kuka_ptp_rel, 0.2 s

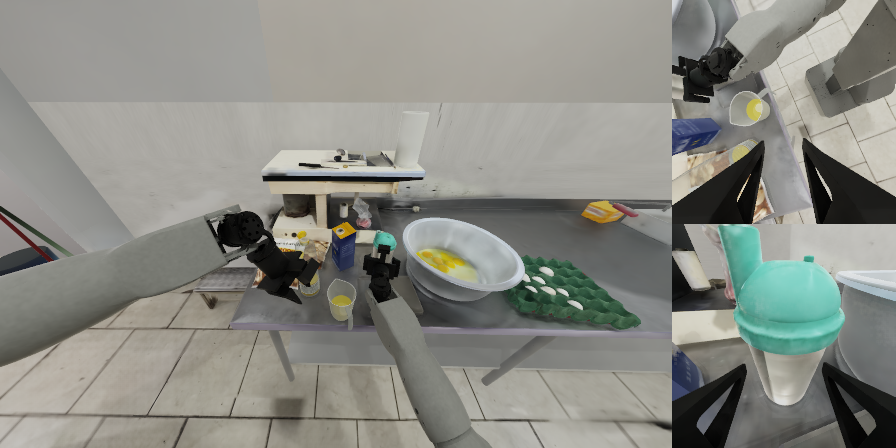R joints -11 -3 19 92 -13 -23 -37, 716 -131 77, 94 -25 -22, -25 -97 1, 89. L joints 74 68 -74 -124 22 26 71, 433 143 245, -4 -47 -88, -91 39 -16, 44. Torso joints -345. Base. Camera 154 60 644, 82 0 -57, 0 -100 0

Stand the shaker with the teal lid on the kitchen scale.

R: PTP_REL {A1 -1.05, A2 -0.04, A3 -0.24, A4 -1.67, A5 -0.17, A6 0.53, A7 0.13}
R: GRIP(89.8)
L: GRIP(45.6)
